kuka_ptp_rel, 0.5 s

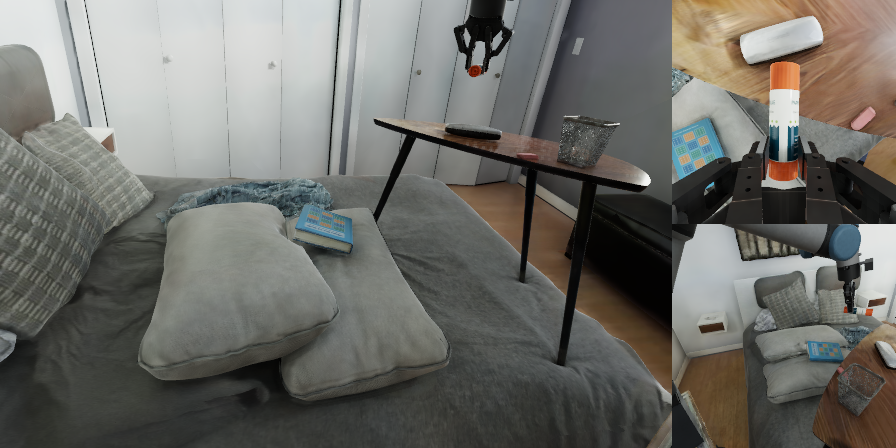R joints -208 -57 76 -118 -97 37, 702 -250 181, 9 -18 -98, -91 -42 0, 25. Camera 75 657 243, 70 -57 -44, -60 -80 7

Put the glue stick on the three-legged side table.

PTP_REL {A1 -7.80, A2 7.17, A3 7.40, A4 -13.72, A5 -2.21, A6 9.28}
GRIP(0.4)
